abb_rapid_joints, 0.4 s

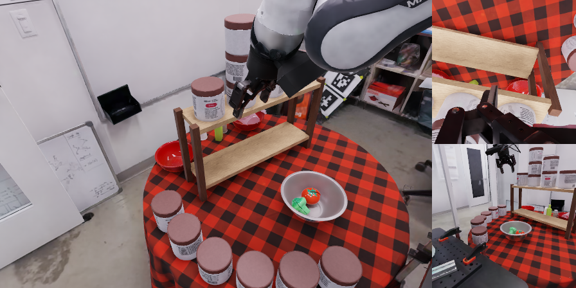R joints -47 13 58 -118 -27 141 28, 636 90 398, 32 -4 -95, 2 100 -4, 88. Camera 294 493 720, 59 -50 -63, -68 -73 -5
MoveAbsJ [-47.0,13.2,58.0,-118.0,-27.2,140.8,28.3], vmax, fine, tool0;
g_MoveTo 87.6;

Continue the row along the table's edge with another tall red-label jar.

MoveAbsJ [-33.8,24.4,49.3,-101.8,-35.8,131.5,44.5], vmax, fine, tool0;
